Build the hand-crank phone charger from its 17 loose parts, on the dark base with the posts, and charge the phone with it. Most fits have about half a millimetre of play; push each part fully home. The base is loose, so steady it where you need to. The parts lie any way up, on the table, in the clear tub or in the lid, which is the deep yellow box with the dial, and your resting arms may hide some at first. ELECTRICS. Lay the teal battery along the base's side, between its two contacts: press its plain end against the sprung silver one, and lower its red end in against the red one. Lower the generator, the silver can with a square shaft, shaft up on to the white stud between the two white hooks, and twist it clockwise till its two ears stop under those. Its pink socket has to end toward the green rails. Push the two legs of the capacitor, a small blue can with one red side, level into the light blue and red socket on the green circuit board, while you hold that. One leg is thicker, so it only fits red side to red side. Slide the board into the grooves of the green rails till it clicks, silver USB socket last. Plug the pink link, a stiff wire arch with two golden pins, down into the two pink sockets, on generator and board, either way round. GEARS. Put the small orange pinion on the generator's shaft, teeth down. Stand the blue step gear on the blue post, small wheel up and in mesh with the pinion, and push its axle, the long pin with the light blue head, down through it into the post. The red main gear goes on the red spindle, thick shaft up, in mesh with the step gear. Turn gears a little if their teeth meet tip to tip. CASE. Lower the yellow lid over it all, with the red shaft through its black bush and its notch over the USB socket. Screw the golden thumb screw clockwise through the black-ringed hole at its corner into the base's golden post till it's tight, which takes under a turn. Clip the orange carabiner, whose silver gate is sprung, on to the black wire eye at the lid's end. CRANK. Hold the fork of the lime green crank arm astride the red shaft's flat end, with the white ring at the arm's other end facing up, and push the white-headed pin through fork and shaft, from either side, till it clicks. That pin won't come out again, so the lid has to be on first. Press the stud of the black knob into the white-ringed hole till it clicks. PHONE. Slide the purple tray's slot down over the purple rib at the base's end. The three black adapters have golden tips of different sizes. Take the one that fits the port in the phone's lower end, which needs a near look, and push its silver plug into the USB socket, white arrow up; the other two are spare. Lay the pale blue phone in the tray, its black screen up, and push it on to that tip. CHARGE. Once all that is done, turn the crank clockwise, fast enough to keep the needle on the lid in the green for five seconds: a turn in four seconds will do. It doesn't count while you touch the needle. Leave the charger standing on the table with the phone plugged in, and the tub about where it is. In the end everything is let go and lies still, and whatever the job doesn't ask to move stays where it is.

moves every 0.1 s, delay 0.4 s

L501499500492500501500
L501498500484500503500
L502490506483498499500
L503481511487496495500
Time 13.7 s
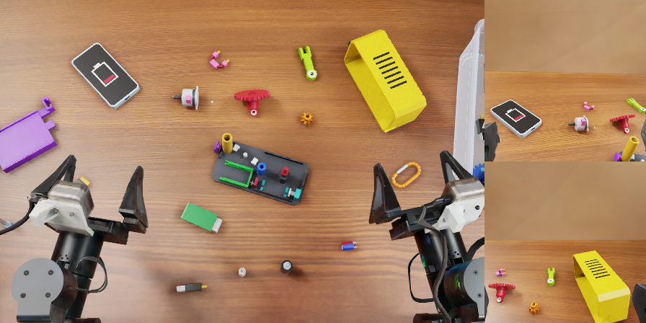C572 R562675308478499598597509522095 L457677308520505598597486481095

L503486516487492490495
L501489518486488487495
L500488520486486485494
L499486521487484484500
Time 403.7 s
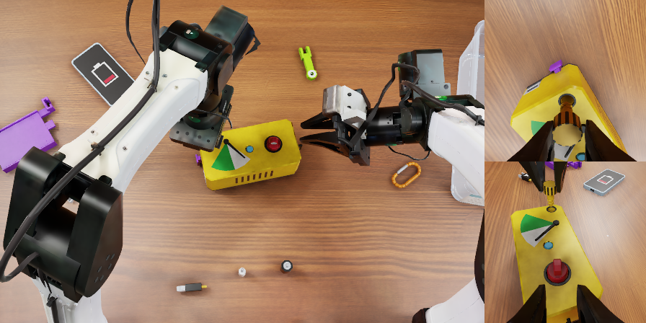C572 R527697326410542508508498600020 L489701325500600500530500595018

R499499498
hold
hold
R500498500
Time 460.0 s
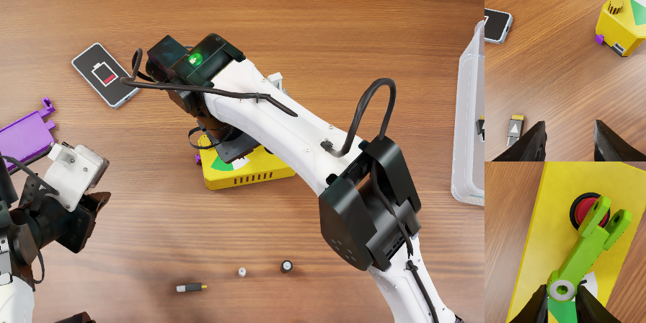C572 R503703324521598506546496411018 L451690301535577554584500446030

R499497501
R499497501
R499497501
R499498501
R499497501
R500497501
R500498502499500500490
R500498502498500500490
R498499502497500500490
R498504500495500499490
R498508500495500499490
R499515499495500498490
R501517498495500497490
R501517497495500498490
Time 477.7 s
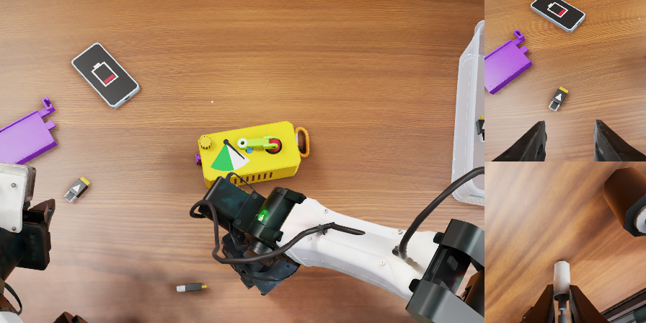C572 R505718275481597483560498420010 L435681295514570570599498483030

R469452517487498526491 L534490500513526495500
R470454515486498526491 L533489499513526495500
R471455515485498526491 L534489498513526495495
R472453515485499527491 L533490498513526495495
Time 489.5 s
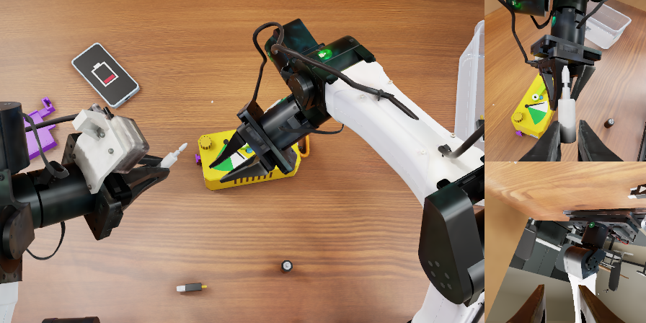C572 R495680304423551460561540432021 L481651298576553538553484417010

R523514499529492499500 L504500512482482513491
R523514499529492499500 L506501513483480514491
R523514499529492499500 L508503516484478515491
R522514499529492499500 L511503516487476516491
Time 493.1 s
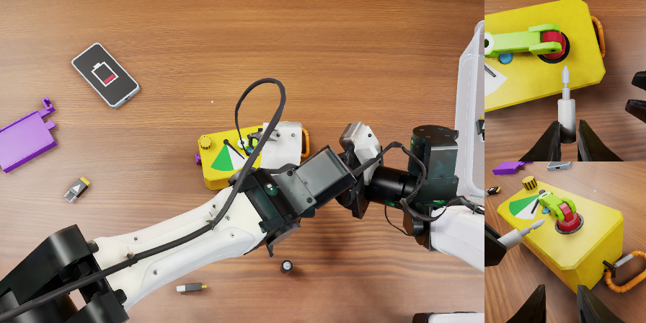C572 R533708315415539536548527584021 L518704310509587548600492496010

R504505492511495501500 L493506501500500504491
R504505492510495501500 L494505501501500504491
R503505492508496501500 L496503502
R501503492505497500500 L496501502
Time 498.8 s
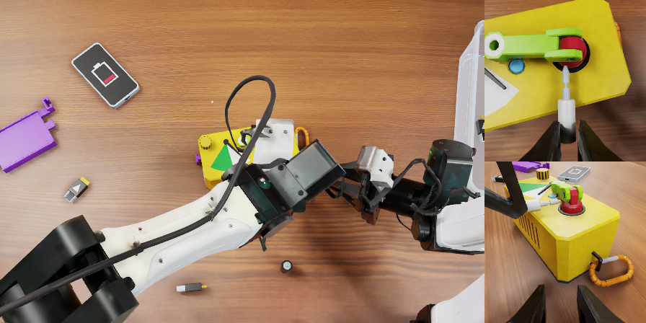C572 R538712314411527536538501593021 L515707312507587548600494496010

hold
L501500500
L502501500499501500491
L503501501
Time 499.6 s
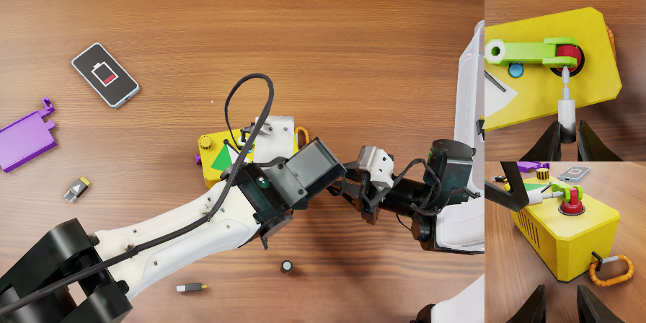C572 R538712314411527536538501593021 L516705312508587549600492497010

L500505502
L500505501
L499505502
L499505502
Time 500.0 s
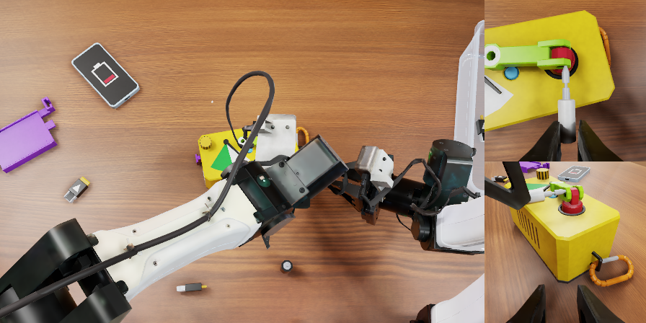C572 R538712314411527536538501593021 L517704313510587549600491496010

L500505501
L500504501
L500504501
L500502501
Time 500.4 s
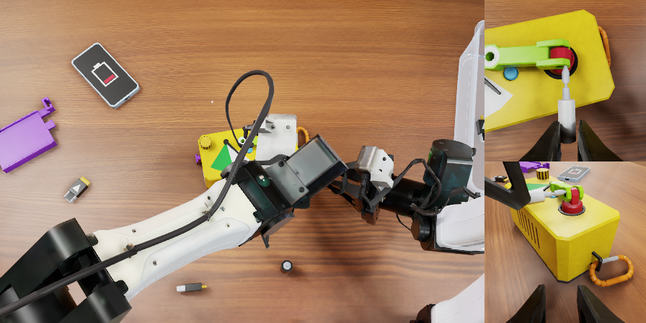C572 R538712314411527536538501593021 L517705313510587548600491495010

hold
hold
hold
L499500501
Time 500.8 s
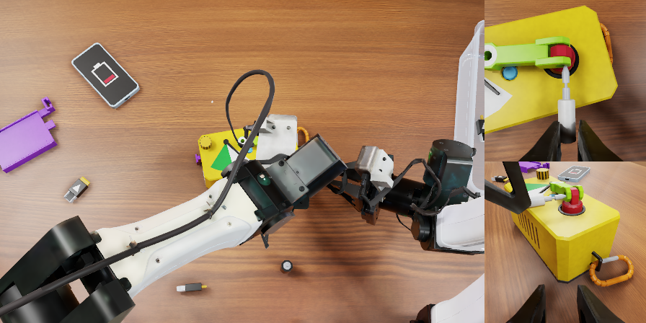C572 R538712314411527536538501593021 L517706313509587548600492494010

L499500500501499498491
L498500501
L496501501
L494501500
L492501499
L492502497
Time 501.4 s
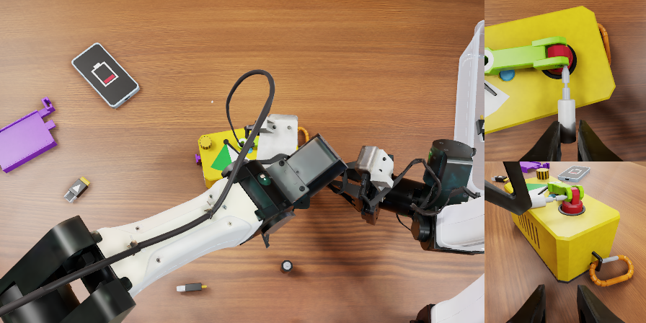C572 R538712314411527536538501593021 L517706313511587548599491494010

L493502496
L494501497
L496499497
L498498498
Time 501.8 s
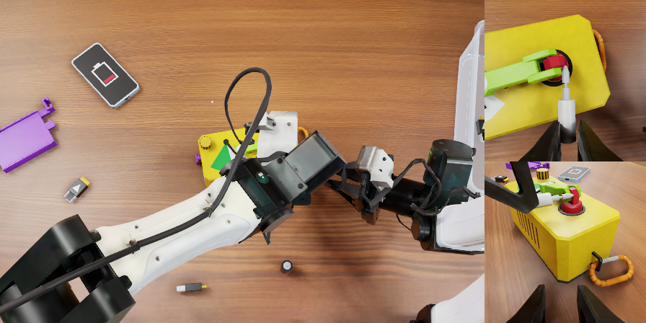C572 R538712314411527536538501593021 L518705314512587548599489495010

L499497499
L500498499
hold
hold
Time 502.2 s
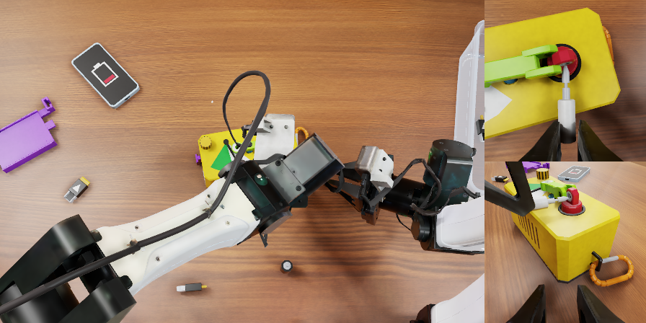C572 R538712314411527536538501593021 L516706313510587548599491495010

hold
L500501494
L501501491
L500500492
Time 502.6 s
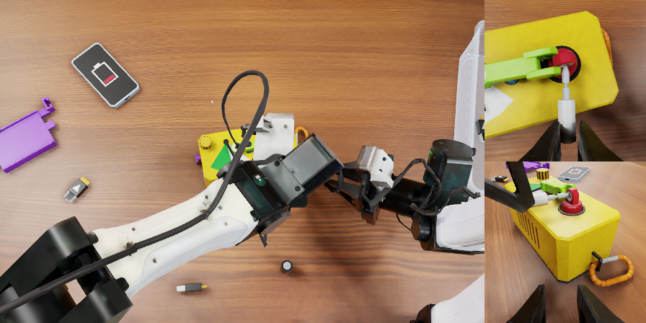C572 R538712314411527536538501593021 L516706313511587549599490495010

L502500492500498500491
L502501491500497500491
L502501493500490499491
L502501496501484499491
L503500502501485498491
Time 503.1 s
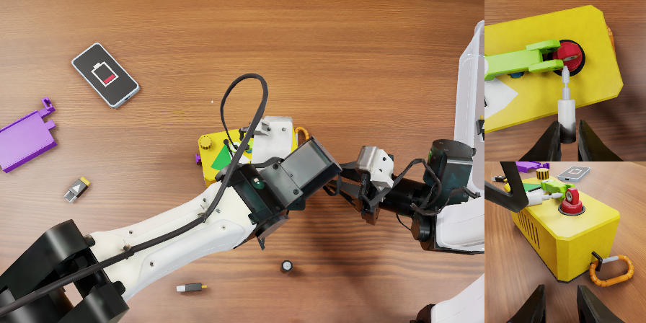C572 R538712314411527536538501593021 L515706312510587548600491495010

L506499508502488497491
L506500509502492497491
L506501509501495498491
L507502508
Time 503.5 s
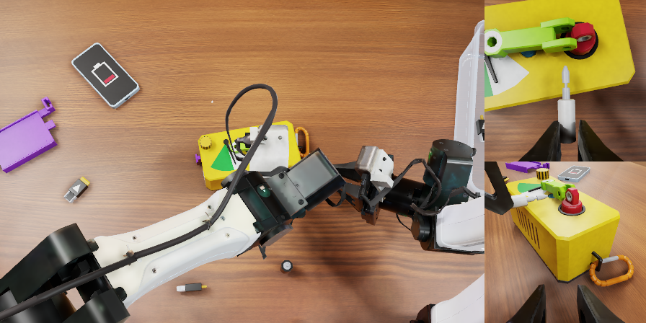C572 R538712314411527536538501593021 L514706309504587548600493504010

L507502507
L507502506
L507501506
L507501505
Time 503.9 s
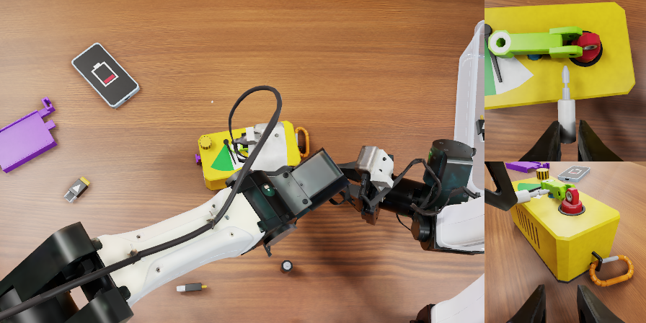C572 R538712314411527536538501593021 L514706310503587550599491510010

L507501506
L505501504
L504501503
L502500502
L502500501
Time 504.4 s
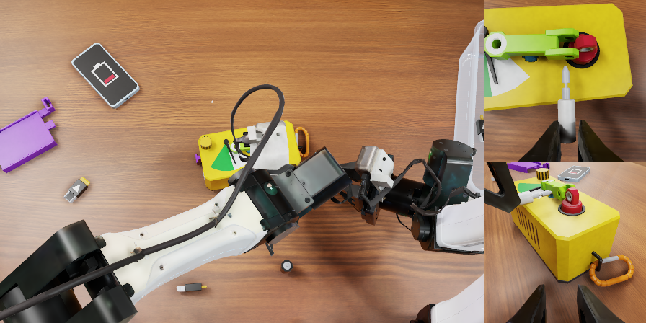C572 R538712314411527536538501593021 L515706310503587550599491511010

hold
hold
hold
hold
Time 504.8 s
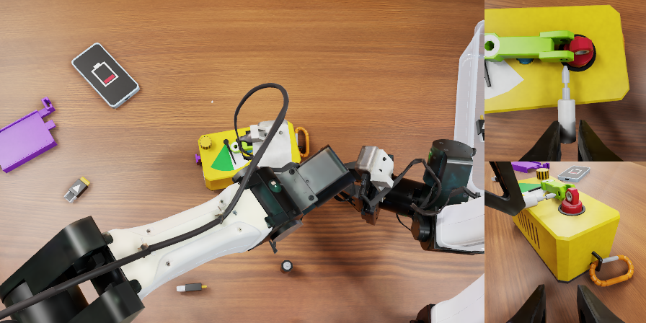C572 R538712314411527536538501593021 L516706311503587550599490512010

L500500500
L500500501499501500491
L499500501
L499500502498500499491
L499500502
L501500501
L501501500
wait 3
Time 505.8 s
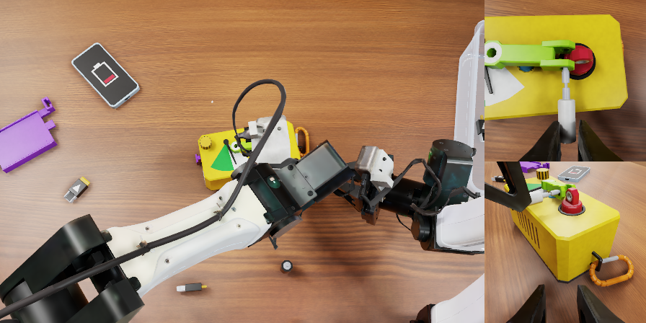C572 R538712314411527536538501593021 L516706313503586550599489513010

hold
hold
hold
hold
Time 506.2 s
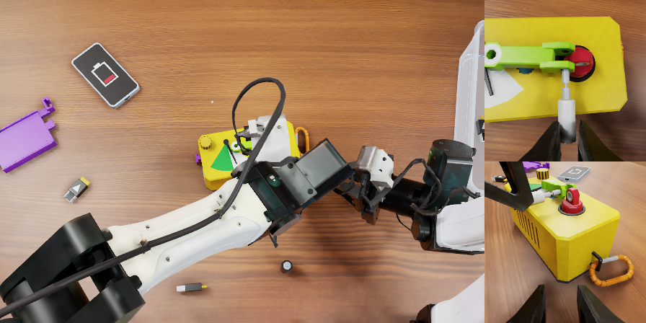C572 R538712314411527536538501593021 L516706313503586550598489514010

hold
hold
hold
hold
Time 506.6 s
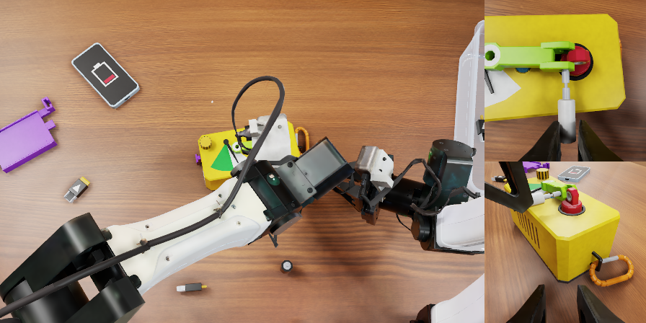C572 R538712314411527536538501593021 L516706313504587549599489513010

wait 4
L501500500
L503499500501499500491
L504499501
L504500500
L503500501
L503499501501498500491
L504499501
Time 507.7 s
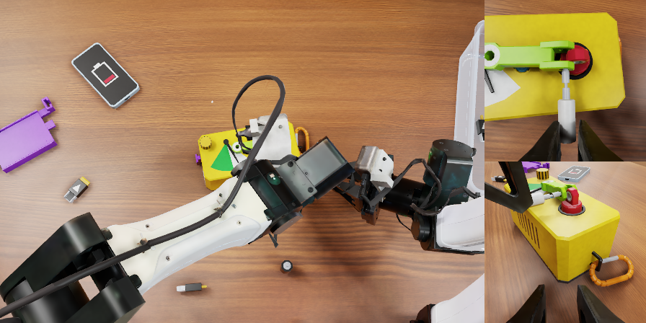C572 R538712314411527536538501593021 L516706313504587549599489512010

L504499501501497500491
L504499501501497500491
L505499501501497500491
L504499500
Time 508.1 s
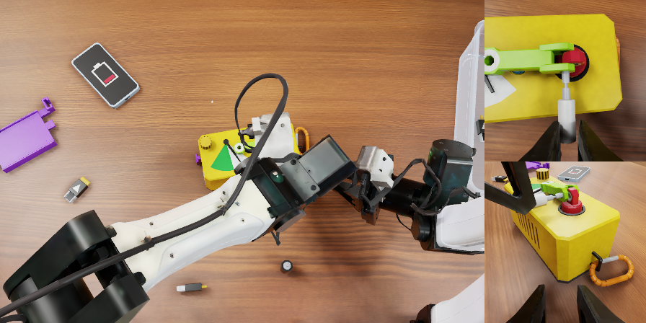C572 R538712314411527536538501593021 L517706313503587548599489513010

L503500500
L502500499
L502499499
L502499499
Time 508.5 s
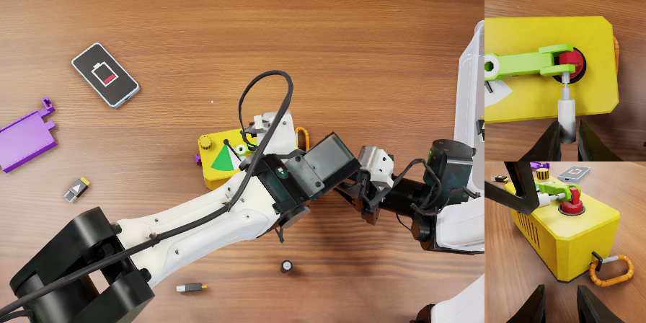C572 R538712314411527536538501593021 L518706314502588548598490514010

L502500500
hold
hold
hold
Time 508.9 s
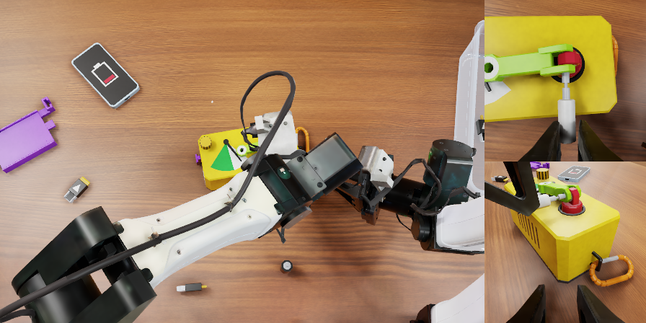C572 R538712314411527536538501593021 L518706314502588548598490515010

hold
L502499501
L503499501500500499491
L501499503
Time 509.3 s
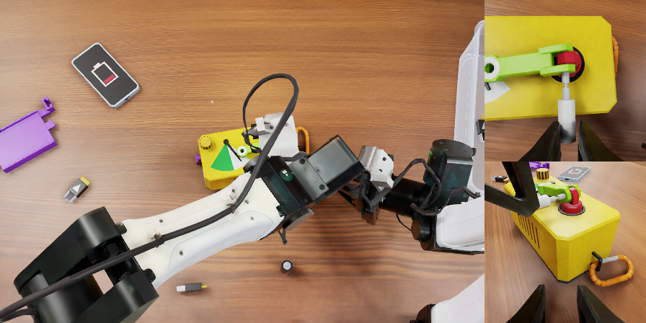C572 R538712314411527536538501593021 L518706314501587549598490516010

L499500503500499499491
L499500504
L499500505
L499500506
L499500506
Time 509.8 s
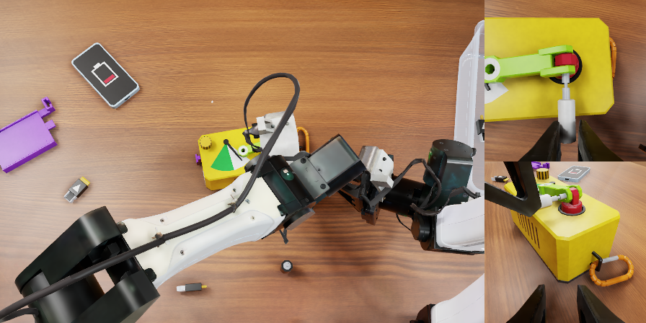C572 R538712314411527536538501593021 L519706314501587549598490516010

L500500504
L499500504
L499500504
L499500504
L500500503
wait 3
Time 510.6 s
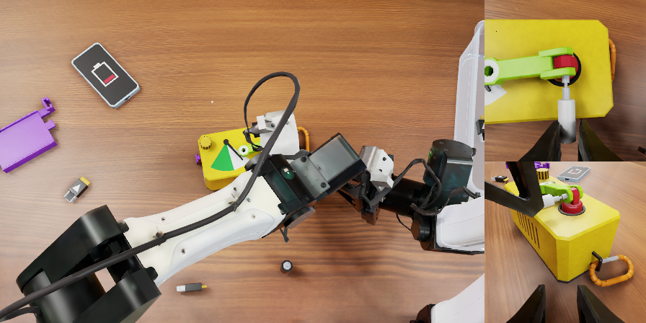C572 R538712314411527536538501593021 L519706314501587549598489516010

hold
hold
hold
hold
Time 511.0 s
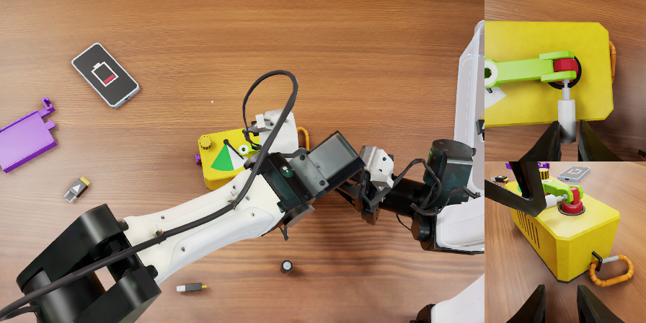C572 R538712314411527536538501593021 L519706315502587549598489517010

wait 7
L500500500500499500514
L500500500500499500512
L500500500500499500508
L497503498
L497503498
L497503498
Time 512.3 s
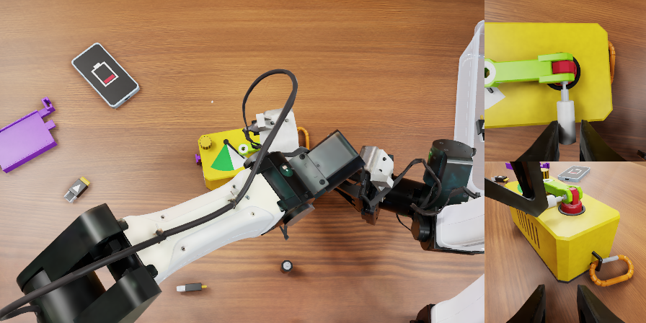C572 R538712314411527536538501593021 L519705315502587549598488516017

L497503498
L497503498
L498495497
L498487496
L500482498
L504477502
L504480503502500498500
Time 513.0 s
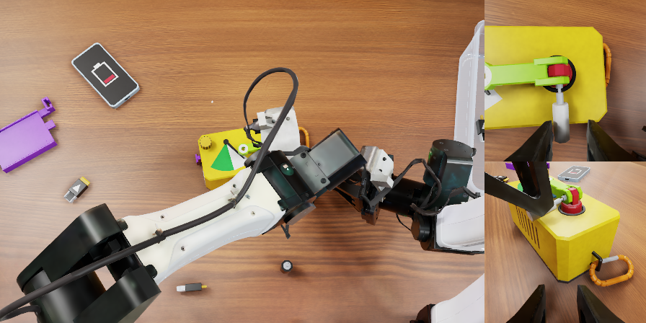C572 R538712314411527536538501593021 L519705315502587549598488516021

L503484502502501498500
L503487502502501498500
L502488501502501498500
L502488501502501498500
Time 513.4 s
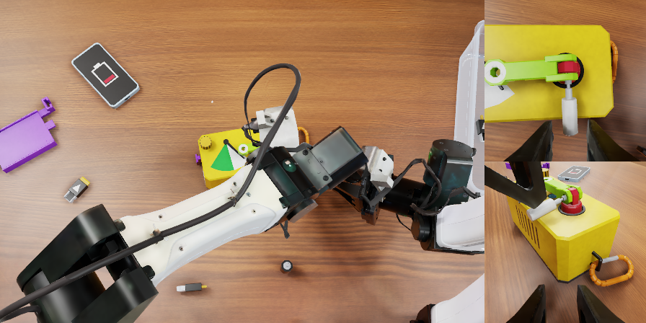C572 R538712314411527536538501593021 L518703315499588547598491517021

L502488501502501498500
L502488501502500498500
L502490501
L501493501
L500498500
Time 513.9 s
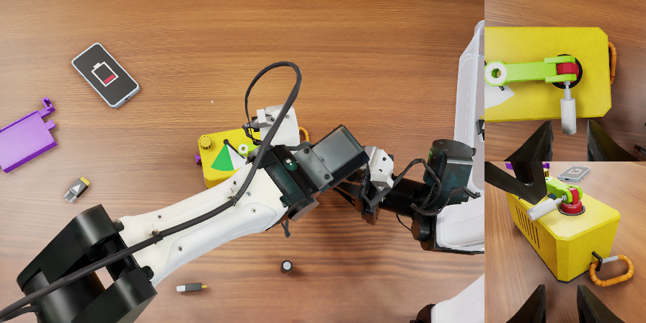C572 R538712314411527536538501593021 L518703315499588547598491517021

hold
hold
L499500502498507502505
L497501504496514505505
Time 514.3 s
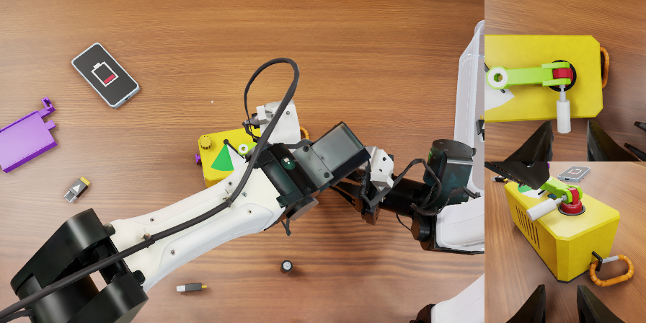C572 R538712314411527536538501593021 L518700315501587549598489517021

L498503504493520507509
L499505503491523508507
L501506501490525508509
L502508500490526509506
L503510500490527509508
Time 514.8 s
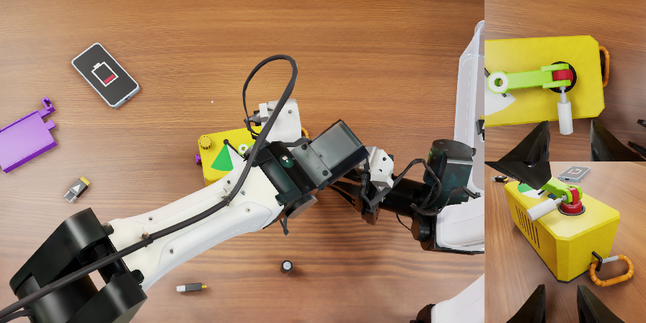C572 R538712314411527536538501593021 L518700316501588548599493511027

L503512500489527509506
L502515499488527510508
L502516499488527509506
L503515500489527509508
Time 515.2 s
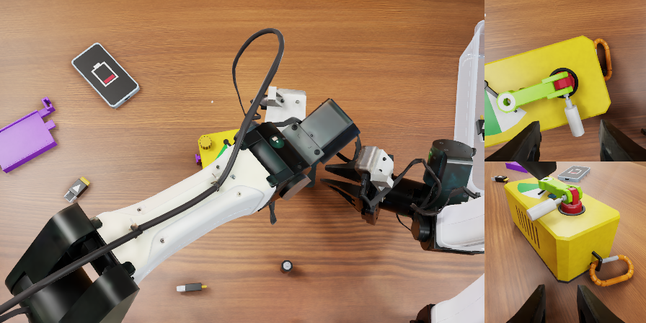C572 R538712314411527536538501593021 L517697318504591541599501490039

L503514500489527509506
L503514500489527508509
L503514500489527508506
L502515500488526508508
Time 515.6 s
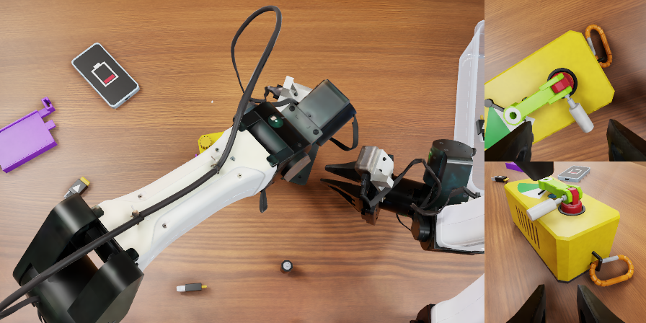C572 R538712314411527536538501593021 L516697318504594533594508466049

L503515501488526508506
L503515501488526508509
L503514501489526507506
L503515500489526507508
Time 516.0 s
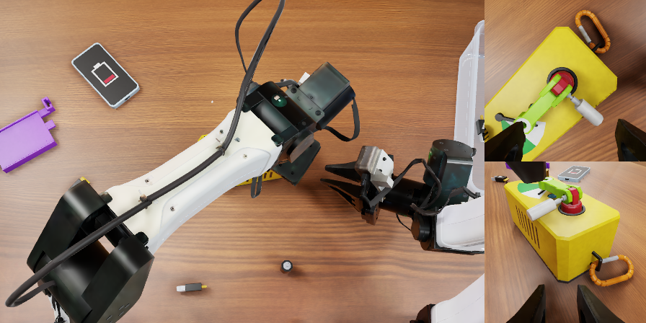C572 R538712314411527536538501593021 L515697319501597525581513443061

L502515500489525507506
L501521499490518505500
L501525498492511503500
L500526496493506501500
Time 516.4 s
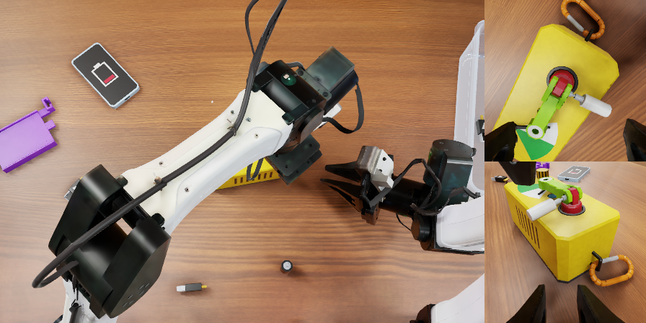C572 R538712314411527536538501593021 L515697320497599517564515424072

L500526495493503501500
L499528494493502501500
L498528493493501502500
L500527494494501501500
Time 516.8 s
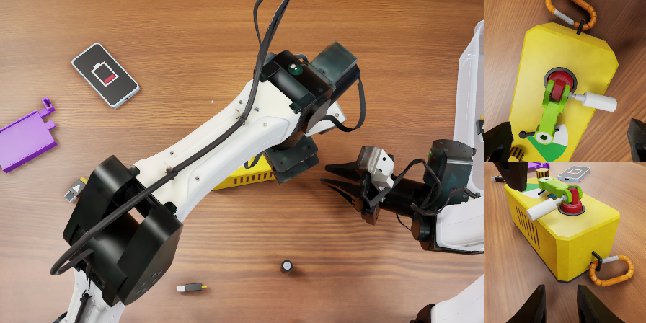C572 R538712314411527536538501593021 L515699321493599513549514414076

L504526496496501499500
L503524496496501499500
L501522493494501501500
L500520493494501501500
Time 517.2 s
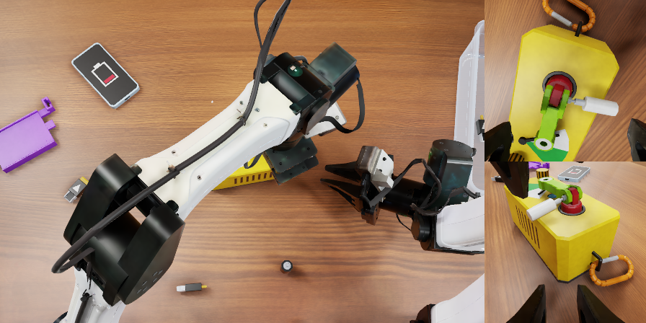C572 R538712314411527536538501593021 L515700321494599513547514413076

L500519493494500501500
L500519493494500501500
L500519494494500501500
L499518494495500501500
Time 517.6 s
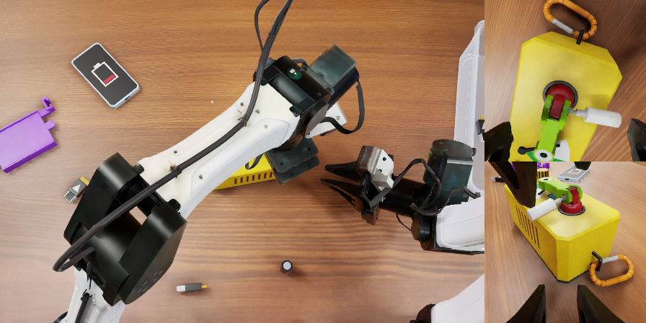C572 R538712314411527536538501593021 L516702322495599514547515413076

L500513495496500500500
L500505497
hold
hold
hold
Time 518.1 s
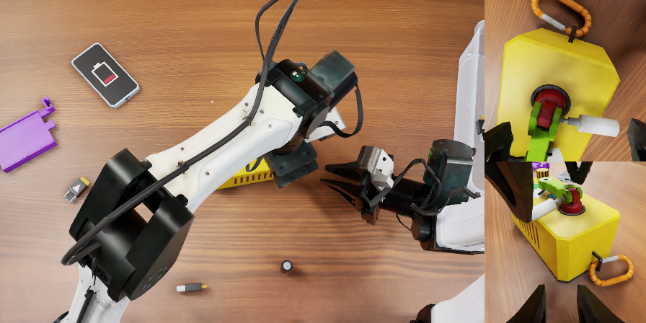C572 R538712314411527536538501593021 L516706321494599510547512413076

hold
L499500502501500500490
L499500502501500501490
L499499501499500500487
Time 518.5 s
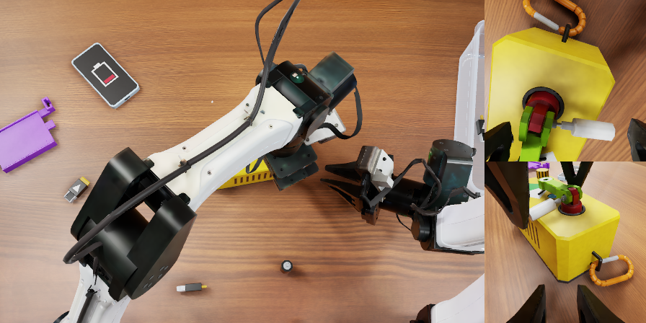C572 R538712314411527536538501593021 L516707320495599509547510412076

L499498501498500499491
L500497501496500498493
L500496502494500497495
L501496504494500497493
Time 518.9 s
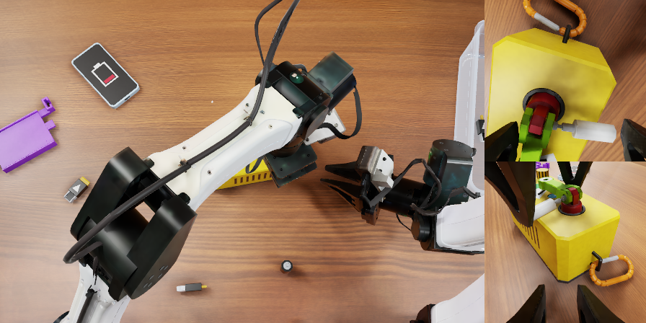C572 R538712314411527536538501593021 L516707320495599509547510412064

L501496505495500496494
L501497505496500497490
L500497505497500498490
L500497506
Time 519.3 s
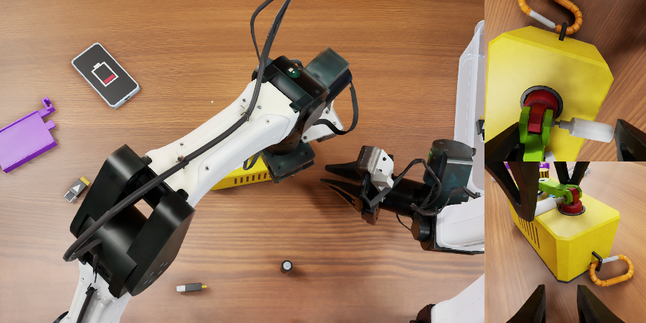C572 R538712314411527536538501593021 L516707320497600504547505412058

L500498507
L501498506502500500490
L501498506503500501490
L501498506503500501490
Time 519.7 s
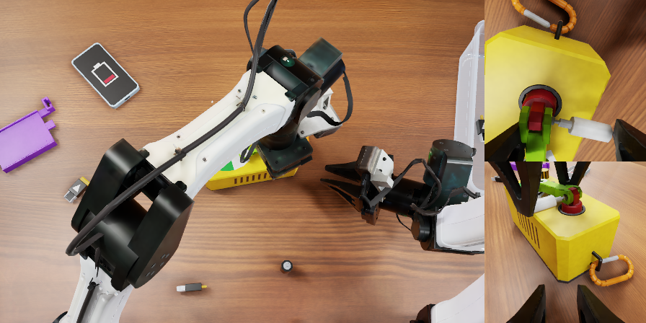C572 R538712314411527536538501593021 L516706320500600498547498412057

L501498505
L501498505
L501498505
L501498505
